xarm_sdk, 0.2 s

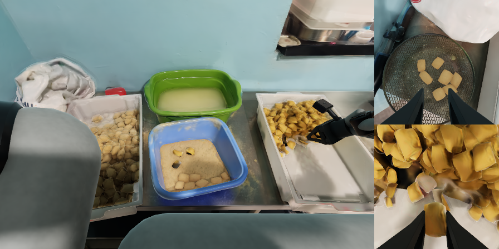R 509 -403 73, 44 26 -86, 47 -88 -2, 22. L 341 598 164, 51 24 -83, 43 -90 0, 27. Base. Camera 62 59 585, 70 0 -71, 0 -100 1
right.set_servo_cartesian([508.8, -402.9, 73.1, -178.5, -30.3, 27.6])
right.set_gripper_position(211)
left.set_servo_cartesian([341.3, 598.1, 164.1, -179.9, -34.3, 25.2])
left.set_gripper_position(256)
base.move(0.0, 0.0, 0.0)

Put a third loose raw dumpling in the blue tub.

right.set_servo_cartesian([504.7, -403.5, 111.8, -179.3, -30.5, 28.0])
right.set_gripper_position(202)
left.set_servo_cartesian([341.4, 598.1, 164.0, -179.9, -34.3, 25.1])
left.set_gripper_position(277)
